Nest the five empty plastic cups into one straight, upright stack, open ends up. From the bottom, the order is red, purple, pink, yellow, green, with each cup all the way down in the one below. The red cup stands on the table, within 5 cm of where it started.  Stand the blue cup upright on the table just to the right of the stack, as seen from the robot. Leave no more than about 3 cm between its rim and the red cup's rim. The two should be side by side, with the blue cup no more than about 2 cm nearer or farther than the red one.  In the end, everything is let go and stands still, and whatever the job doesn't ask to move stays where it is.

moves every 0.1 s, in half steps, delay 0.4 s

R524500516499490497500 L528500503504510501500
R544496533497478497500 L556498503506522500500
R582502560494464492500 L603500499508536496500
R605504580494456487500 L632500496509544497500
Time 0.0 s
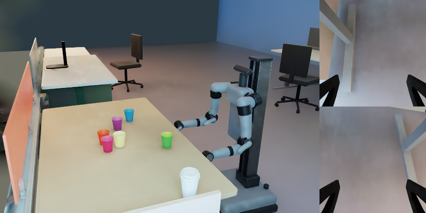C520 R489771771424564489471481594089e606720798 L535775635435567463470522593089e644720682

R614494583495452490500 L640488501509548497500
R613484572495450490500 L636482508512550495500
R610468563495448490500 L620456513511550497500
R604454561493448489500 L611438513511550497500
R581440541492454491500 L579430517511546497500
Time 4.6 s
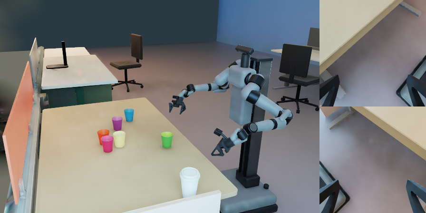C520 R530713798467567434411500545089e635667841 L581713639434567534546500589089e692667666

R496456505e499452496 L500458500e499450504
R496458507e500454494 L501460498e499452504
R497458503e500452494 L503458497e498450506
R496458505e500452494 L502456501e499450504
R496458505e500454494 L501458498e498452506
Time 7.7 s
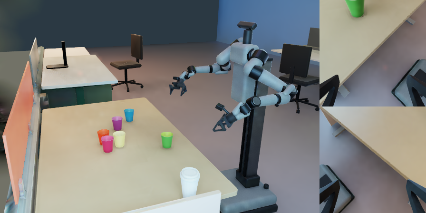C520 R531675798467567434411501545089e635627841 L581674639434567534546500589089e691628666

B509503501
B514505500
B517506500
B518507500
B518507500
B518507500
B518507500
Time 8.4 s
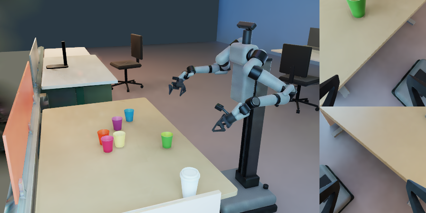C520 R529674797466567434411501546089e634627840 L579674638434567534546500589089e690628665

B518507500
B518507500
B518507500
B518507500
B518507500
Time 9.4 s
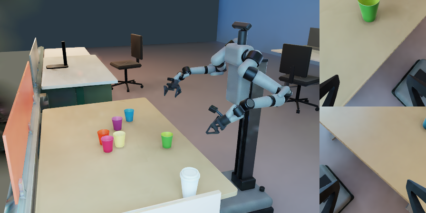C520 R519674789466567434411501546089e624627832 L569674630434567534546500589089e680628657

B518507500
B518507500
B518507500
B518507500
B518506500
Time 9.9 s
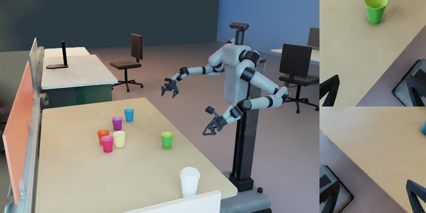C520 R514674786466567434411501546089e619627828 L564674626434567534546500589089e675628653

B518506500
B518506500
B518507500
B518507500
B518507500
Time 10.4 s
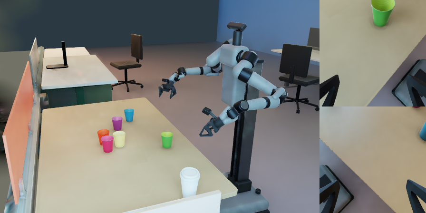C520 R509674782466567434411501546089e614627824 L559674623434567534546500589089e670628649

B518507500
B518507500
B519507500
B519507500
B519507500
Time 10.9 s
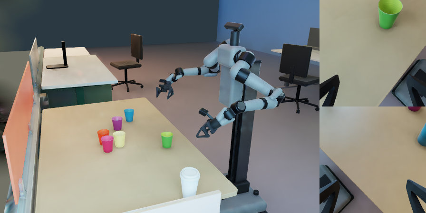C520 R504674779466567434411501546089e609627821 L555674619434567534546500589089e665628646

B518507500
B518507500
B518507500
B518507500
B518507500
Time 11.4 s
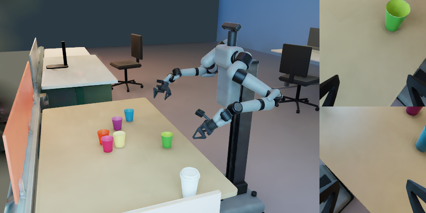C520 R498674774466567434411501546089e603627817 L549674615434567534546500589089e660628642

B518507500
B518507500
B518507500
B518507500
B518507500
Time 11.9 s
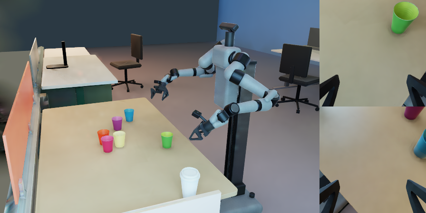C520 R493674771466567434411501546089e598627813 L544674611434567534546500589089e655628638

B518507500
B518507500
B518507500
B518507500
B519507500
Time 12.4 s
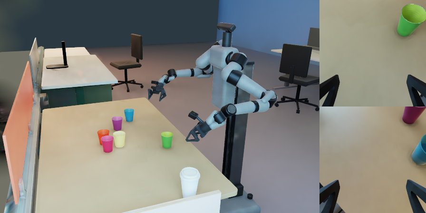C520 R488674767466567434411501546089e593627809 L539674607434567534546500589089e650628634

B519507500
B519507500
B518507500
B518507500
B518506500
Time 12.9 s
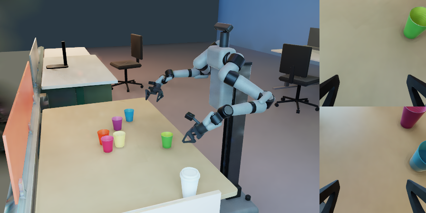C520 R484674763466567434411501546089e589627806 L535674604434567534546500589089e645628631

B518506500
B518506500
B518507500
B518507500
B518507500
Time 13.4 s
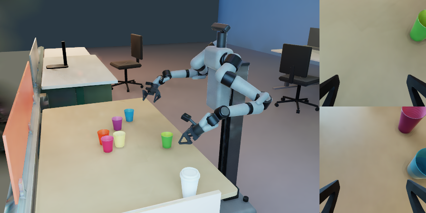C520 R479674759466567434411501546089e584627802 L530674600434567534546500589089e640628627

B518507500
B518507500
B518507500
B518507500
B519507500
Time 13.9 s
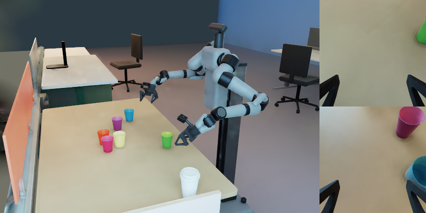C520 R474674756466567434411501546089e579627798 L524674597434567534546500589089e635628623

B519507500
B519507500
B518507500
B518507500
B518507500
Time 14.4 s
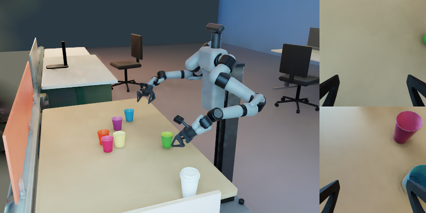C520 R469674752466567434411501546089e574627795 L519674593434567534546500589089e630628620

B518507500
B518507500
B518507500
B518507500
B518507500
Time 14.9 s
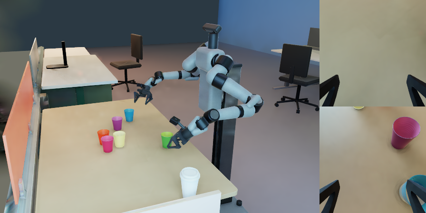C520 R463674748466567434411501546089e568627790 L514674589434567534546500589089e624628615

B518507500
B518507500
B518507500
B518507500
B518507500
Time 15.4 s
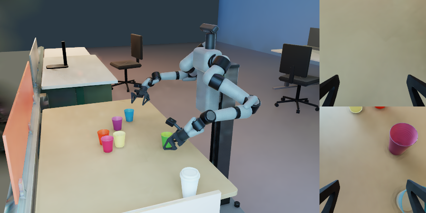C520 R459674744466567434411501546089e564627787 L509674585434567534546500589089e620628612

B518507500
B518507500
B519507500
B514505500
B509503500
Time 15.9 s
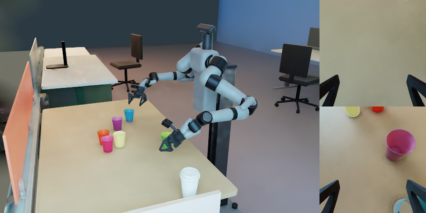C520 R453674740466567434411501546089e558627783 L504674581434567534546500589089e614628608

hold
hold
hold
hold
R480504496
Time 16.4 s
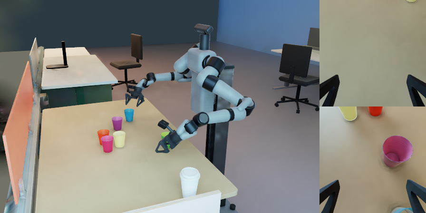C520 R449674737466567434411501546089e554627780 L500674578434567534546500589089e610628605

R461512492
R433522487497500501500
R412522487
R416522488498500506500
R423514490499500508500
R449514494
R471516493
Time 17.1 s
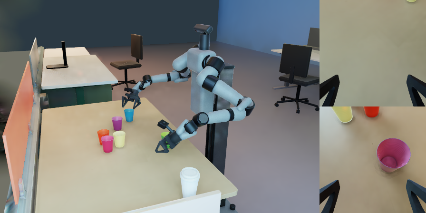C520 R441680734468566433411504546089e545627779 L499674578434567534546500589089e610628605

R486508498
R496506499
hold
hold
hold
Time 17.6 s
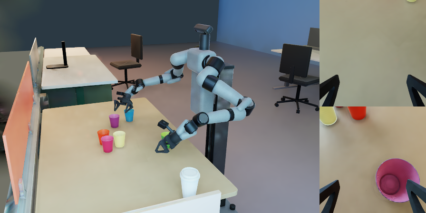C520 R429685733466565432411501546089e531626775 L500674578434567534546500589089e610628605

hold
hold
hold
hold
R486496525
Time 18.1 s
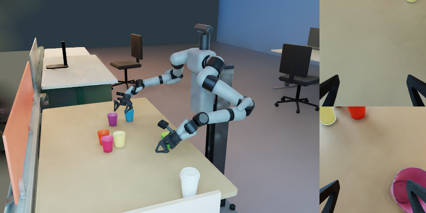C520 R428686733466565432411501546089e531626775 L500674578434567534546500589089e610628605

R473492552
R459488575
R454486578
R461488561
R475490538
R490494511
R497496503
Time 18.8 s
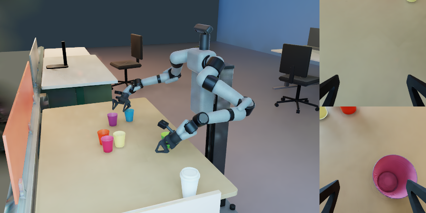C520 R422686744465566433411501546089e526625774 L500674578434567534546500589089e610628605

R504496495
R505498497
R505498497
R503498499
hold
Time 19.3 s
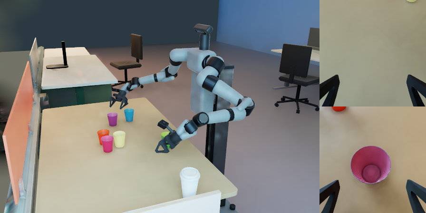C520 R417685752464565433412500547089e520623772 L500674578434567534546500589089e610628605

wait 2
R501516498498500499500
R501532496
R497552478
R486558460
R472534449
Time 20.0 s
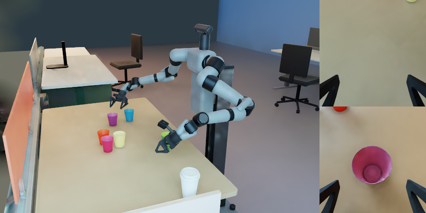C520 R418685752465565433411500546089e520623771 L500674578434567534546500589089e610628605

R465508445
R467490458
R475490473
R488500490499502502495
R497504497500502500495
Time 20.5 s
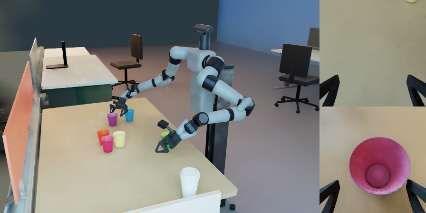C520 R417697745467565432411503545089e514626764 L499674578434567534546500589089e610628605

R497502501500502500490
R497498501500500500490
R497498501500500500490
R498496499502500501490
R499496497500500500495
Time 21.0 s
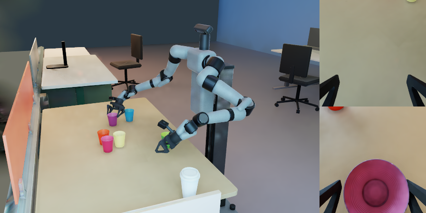C520 R413696740466564431411502545082e511626760 L500674578434567534546500589089e610628605

R501498498500500500495
R499472502500502500495
R501446503500502500505
R495418475
R496410455
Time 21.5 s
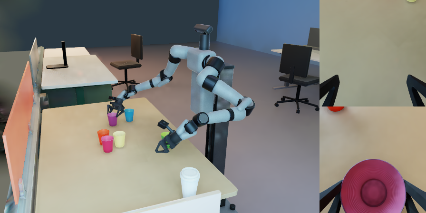C520 R413696739466564431411501545075e512626761 L500674578434567534546500589089e610628605

R497420417
R497438405
R498452394
R497456384
R491452377
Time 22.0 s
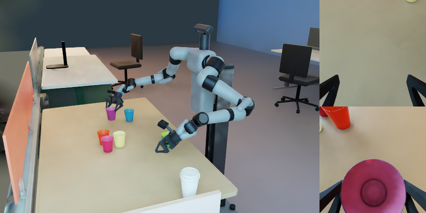C520 R412680731465564431411501545075e516624767 L499674578434567534546500589089e610628605

R487450376
R488460379
R490464375
R490470375
R488474374
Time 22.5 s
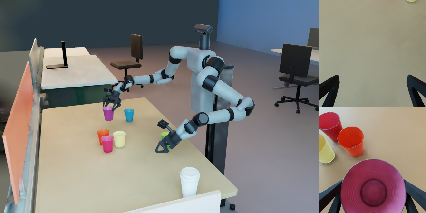C520 R412671705466565432411502546075e513625762 L499674578434567534546500589089e610628605

R489494396
R492510413e473494441
R493524456e486496464
R494528486
R493514502
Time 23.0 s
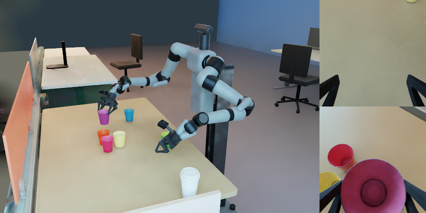C520 R410666674466564431411501545075e505627748 L499674578434567534546500589089e610628605

R497506503
R497496501
R497496501
R497496501
R497496501
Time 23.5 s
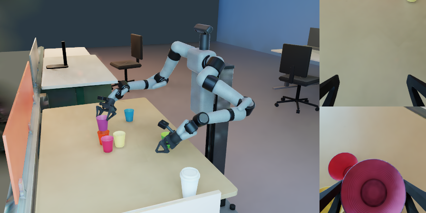C520 R410671665466564431411501545075e502627740 L500674578434567534546500589089e610628605

R497496501
R497496501
R497496501
R498496499
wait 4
R499518504502500501500
R496538505
R501562504
R504572501
R507570498
R507562498
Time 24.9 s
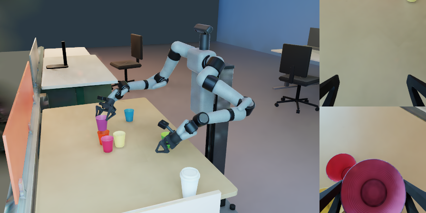C520 R408672666465564432411500545075e502627740 L500674578434567534546500589089e610628605

R506544496
R505532497
R503514497501498498515
R503506499501498498515
R503500499501498498511
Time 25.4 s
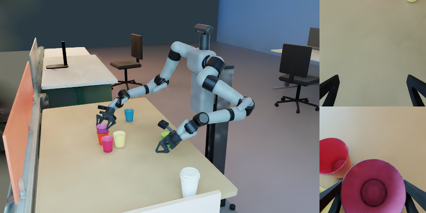C520 R408688666465565432411499546075e503629735 L500674578434567534546500589089e610628605

R504502499
R504502499
R504502499
hold
R503474499
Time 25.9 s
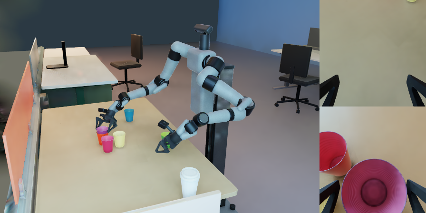C520 R409691666465565432411500546089e503630733 L500674578434567534546500589089e610628605

R503452499
R520432483503516497500
R541438471509534492500
R568470446509544490500
R588516434511550485500
